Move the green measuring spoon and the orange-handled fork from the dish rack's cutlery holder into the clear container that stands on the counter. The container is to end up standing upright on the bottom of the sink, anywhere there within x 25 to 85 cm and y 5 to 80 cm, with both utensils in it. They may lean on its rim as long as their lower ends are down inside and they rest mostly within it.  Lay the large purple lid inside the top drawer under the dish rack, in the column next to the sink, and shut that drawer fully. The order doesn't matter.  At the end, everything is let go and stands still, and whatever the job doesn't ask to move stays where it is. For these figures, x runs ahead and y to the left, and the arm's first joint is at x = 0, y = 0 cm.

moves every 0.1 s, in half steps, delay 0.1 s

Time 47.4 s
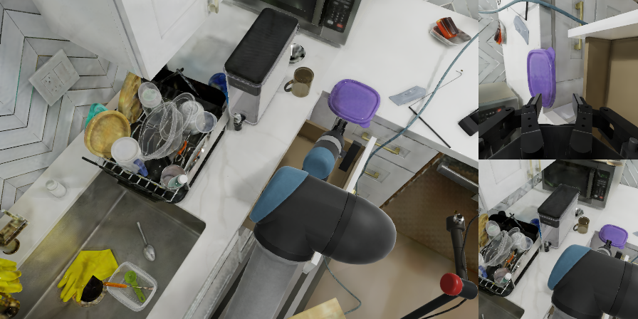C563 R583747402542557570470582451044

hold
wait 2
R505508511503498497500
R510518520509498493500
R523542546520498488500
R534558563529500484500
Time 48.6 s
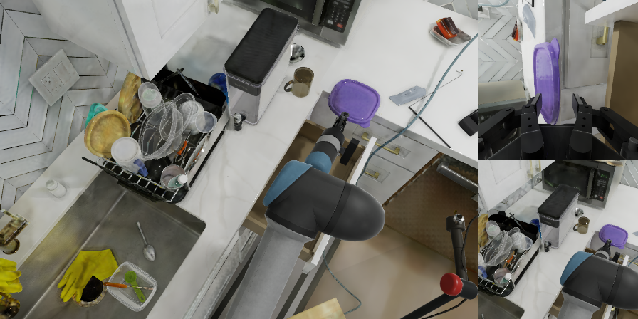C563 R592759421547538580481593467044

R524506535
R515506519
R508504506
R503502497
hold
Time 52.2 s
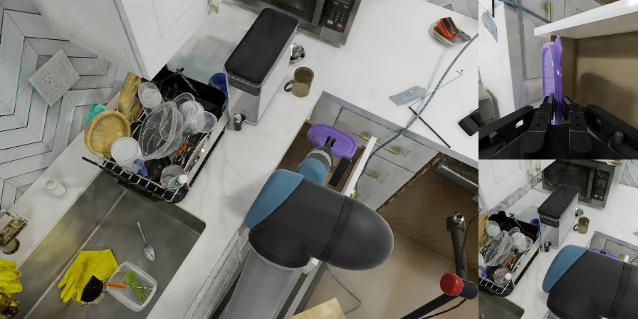C563 R573757389537569562465572441009

R493514496
R496506499
hold
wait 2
R498518501
R499532502
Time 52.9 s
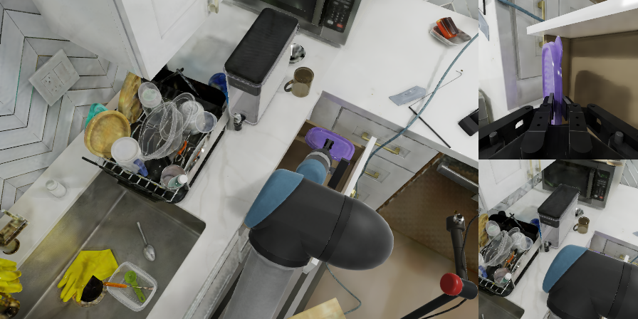C563 R573760388536571561464570439009

R499574502
R497602505501502502491
R497622505
R498616507
R500590508
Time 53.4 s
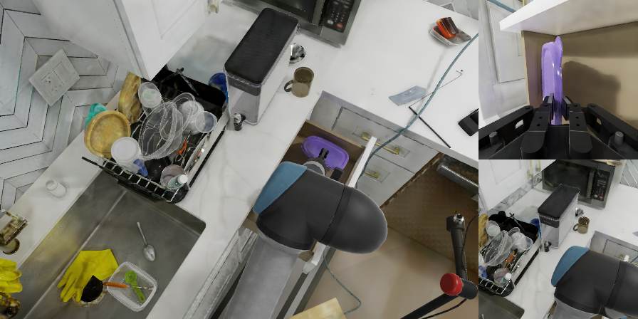C563 R572779389535572560463570439009

R503568510
R503538510
R502526508
R501510504
R501506502
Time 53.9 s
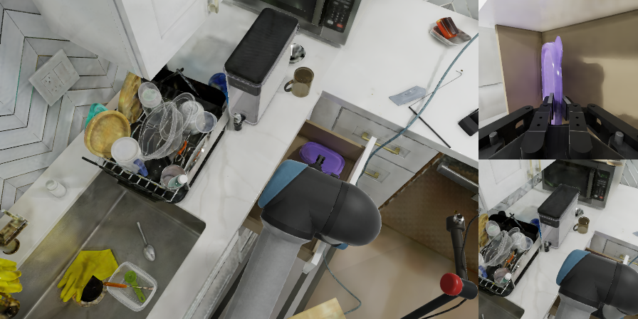C563 R573791390535571560463570439009

hold
hold
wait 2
R500502500498500501540
R500502500498500501540
R500502500498500501540
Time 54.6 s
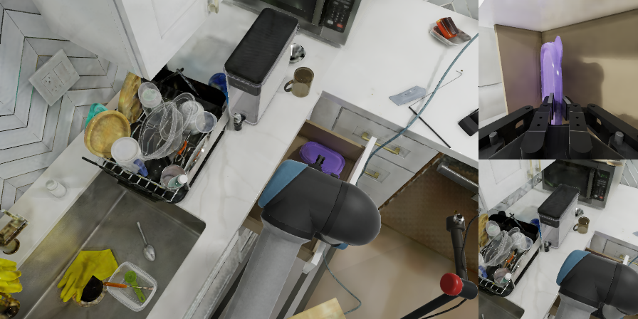C563 R573792390535572560463570439013

R501498502500500500540
R501498502500500500531
R501498502500500500520
R501500502500500500508
hold
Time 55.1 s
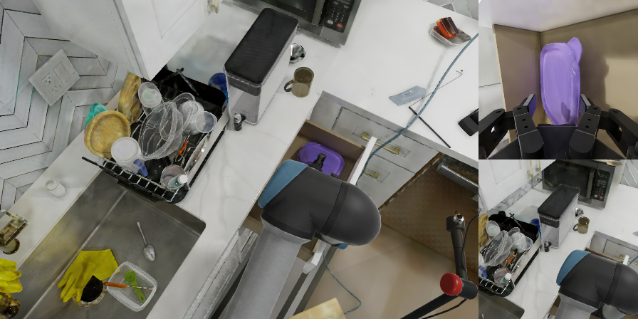C563 R573792390535572560463569438060

R501508504496500501500
R504518505491500505500
R503536503482498509500
R502550499478498512500
R500554494477500513500
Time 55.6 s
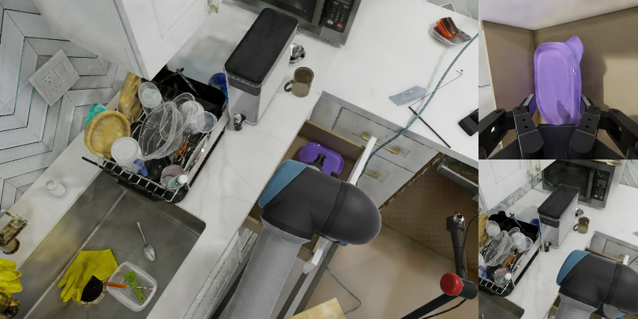C563 R573796391532577555461563433060

R497550488477500515500
R496540485480500512500
R493532483484500511500
R493514481493502504500
R489504474
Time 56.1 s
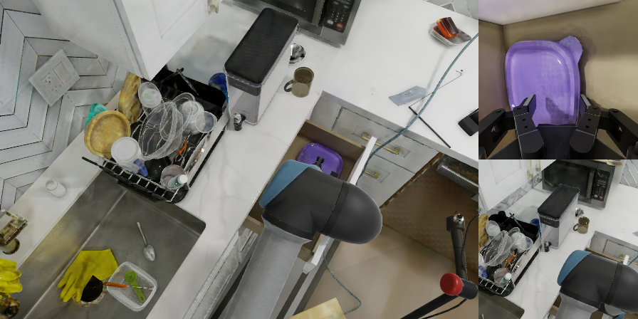C563 R571806388525587542456549425060

R489494474
R490492478
R494494487
R496494495
R500496500
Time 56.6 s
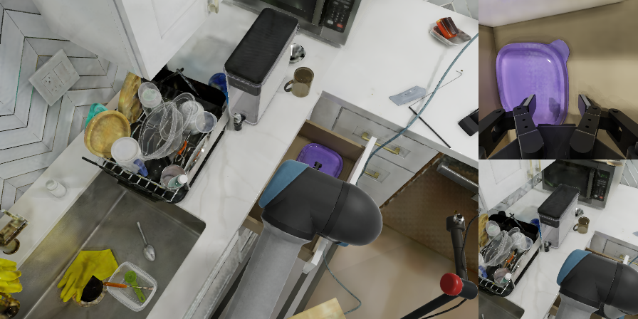C563 R569806384525588541455548424060

R500496500
R500496500
R500496500
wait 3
R502486499
R504472499498500501500
R509434495499498502500
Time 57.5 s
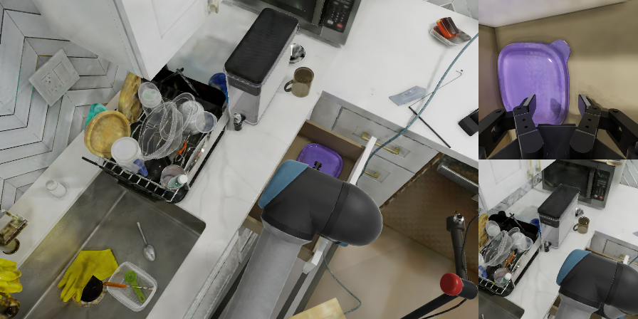C563 R569804384525588541455548425060

R514408492497498505500
R520374488
R522362490497500505500
R532368479
R544384471497498505500
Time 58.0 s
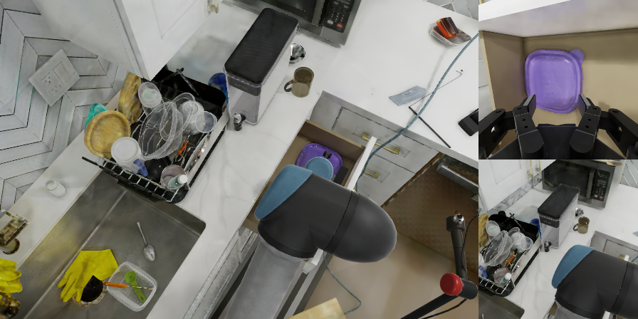C563 R572780382522589540455546423060

R565418451
R580440438497498505500
R599474421
R609490414497500505500
R599508421
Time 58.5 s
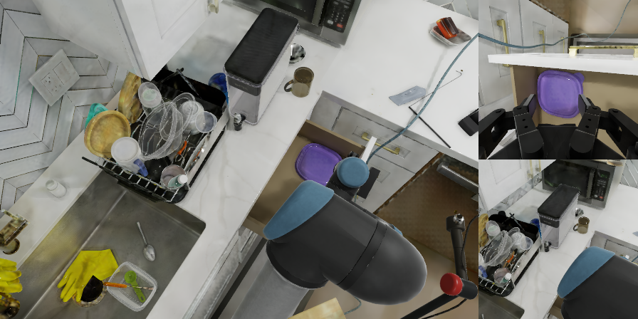C563 R588765370519590539455543422060

R581514434499500504500
R548542458
R530564473
R508586490
R501590496
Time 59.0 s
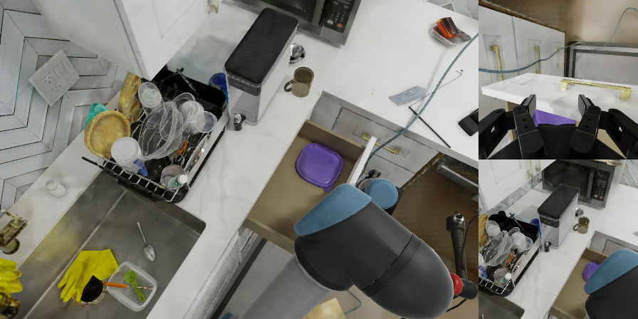C563 R602772359517590539454542422060

R489570505
R482544509
R475518515
R475510515499498502500
R463506523502496508500
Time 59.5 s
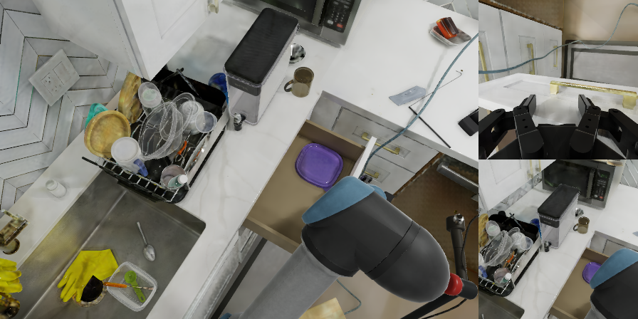C563 R599783360517591539454542422060

R450508530505492511500
R427506545511490518500
R413508553512488522500
R398508559513488525500
R395508562513486525500
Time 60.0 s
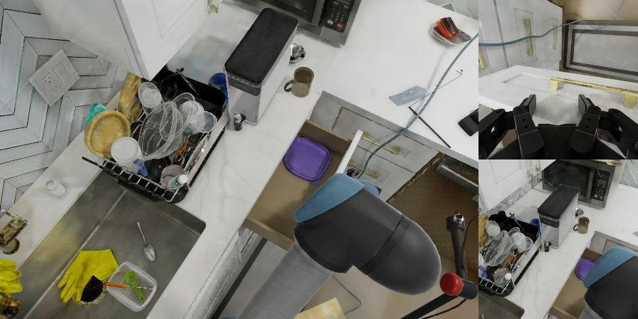C563 R586783368505589545454542422060

R391508563513486525500
R391508563513486525500
R393508563513488523500
R395508562512488522500
R403508556508492514500
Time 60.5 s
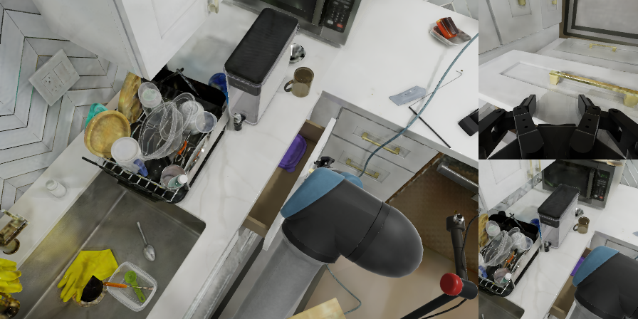C563 R563784382484583554454542422060

R411506552505494509500
R430506540
R441506533
R462506521
R473506516
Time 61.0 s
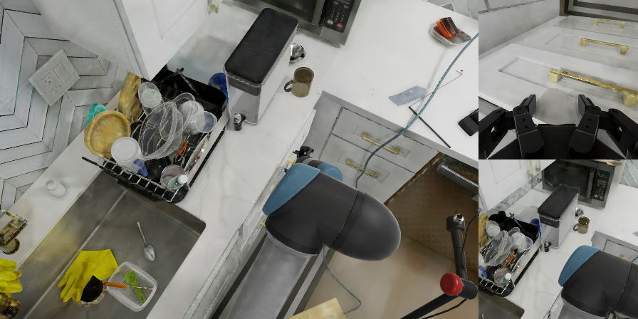C563 R546784392478580556454542422060

R488506508
R493506504
R498506501
R498506501
R498504501
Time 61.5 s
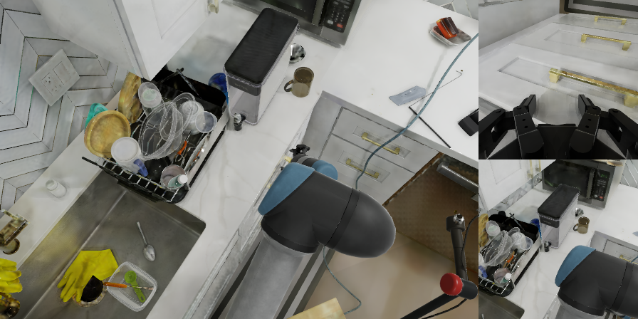C563 R544784393478580555454542422060

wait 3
R496500501
R494500502
R494500502
R495500504
R495500504
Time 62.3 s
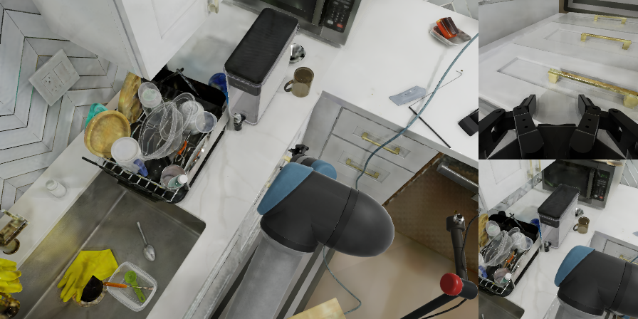C563 R543784393478580555454542421060

R495500504
R494500502
R496500501
R495500504
R500500500
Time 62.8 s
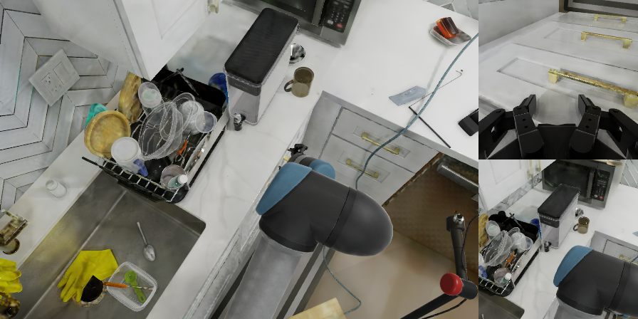C563 R542784394478580555454541421060

hold
hold
hold
hold
R509496495500500500525
R518494489500500500525
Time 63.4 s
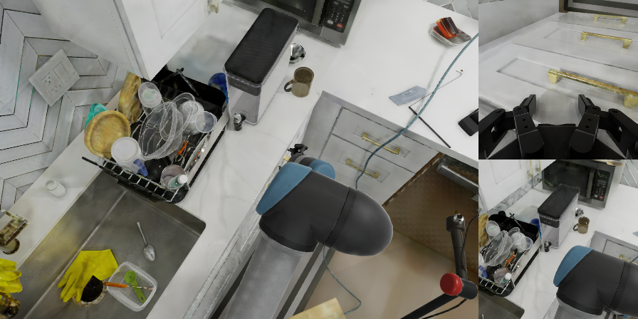C563 R542785394478580555454541421060

R537482477500500500525
R552470469500500500514
R557442468
R552422471
R544410478
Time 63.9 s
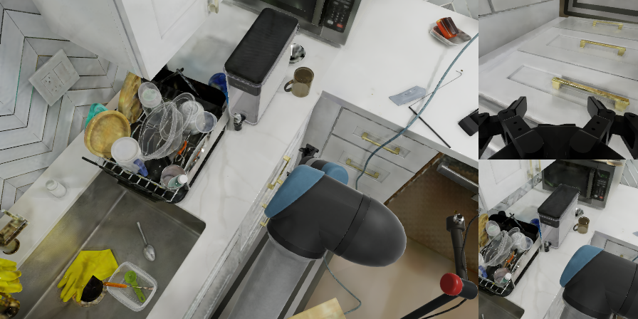C563 R550778389477580555455541421085

R540414479
R529436484
R522454488
R513480494
R509488495
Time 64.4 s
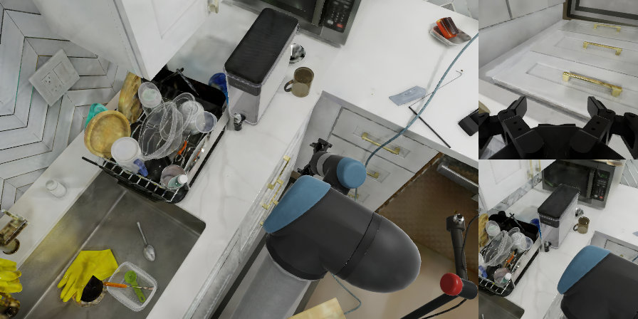C563 R556764385477580555455541421085

R505498496
R505498496
R506498498
R506498498
R504498499
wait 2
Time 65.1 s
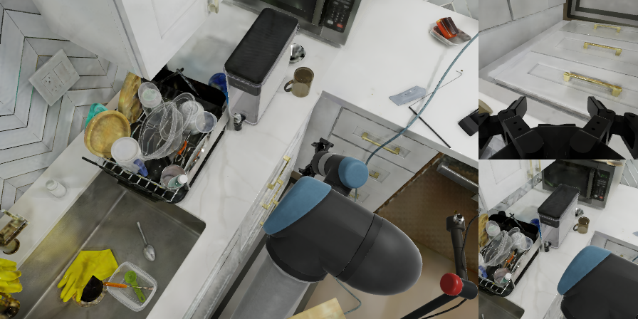C563 R557763385477580555454541421085

hold
hold
hold
hold
hold
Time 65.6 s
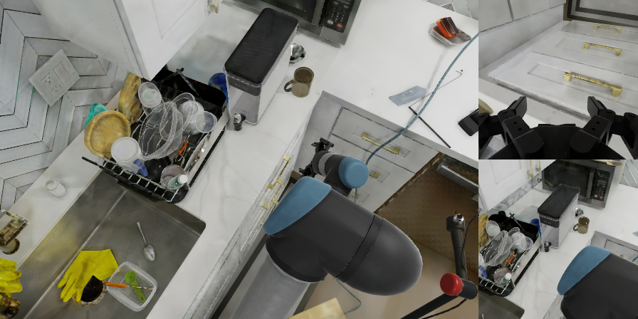C563 R557763385478580555454541421085

hold
hold
hold
hold
hold
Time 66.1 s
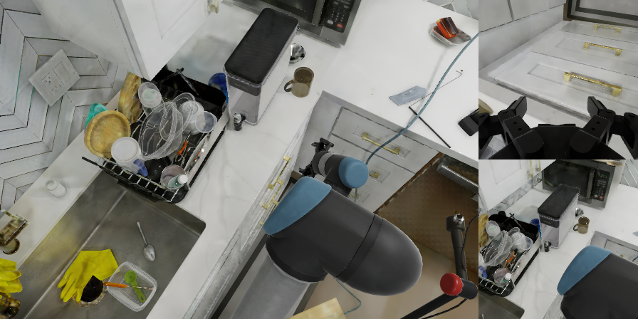C563 R557763385478580555454541421085

done
